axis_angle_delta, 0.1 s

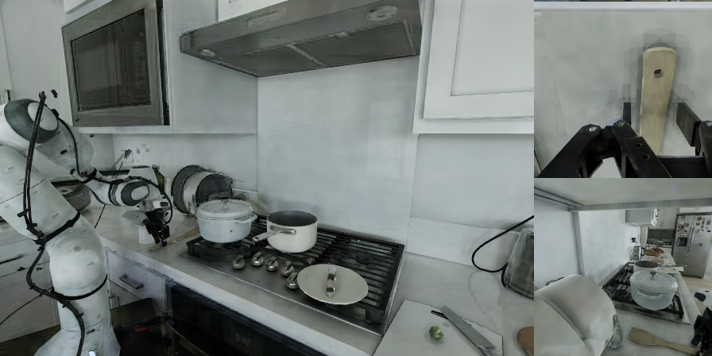R 260 331 14, 17 7 -98, -40 92 0, 45. Camera 69 -796 477, 54 83 -17, 84 -55 0

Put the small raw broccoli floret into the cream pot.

position: -0.4 -0.5 2.1; rotation: 0.80 -0.46 -0.39 0.1; gripper: 6.3
